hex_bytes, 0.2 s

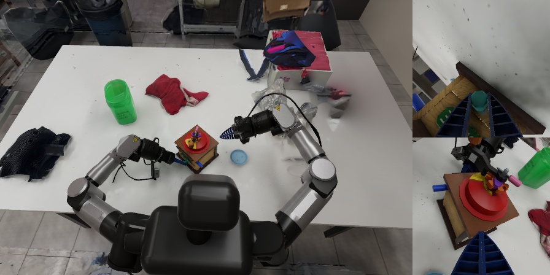R 73 874 584, -83 56 2, -27 -42 87, 0. L -117 1015 523, 79 61 -5, -50 68 53, 21. Camera 1051, 0 83 55, 100 0 0

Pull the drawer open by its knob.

800800800800800800FFF8218007EC800800800FFF
